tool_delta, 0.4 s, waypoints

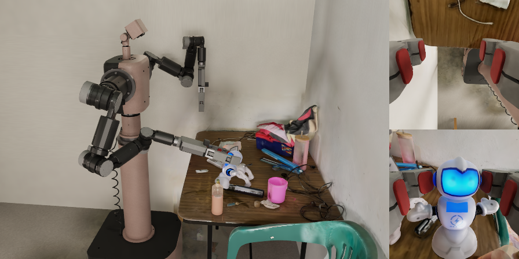R 187 674 1467, 96 30 1, 6 -17 -98, 65. L 45 657 2205, 0 100 -2, -7 -2 -100, 105. Camera 875, 0 34 94, 100 0 0

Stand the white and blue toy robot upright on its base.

R461469375504540511452 L499497501500500500501
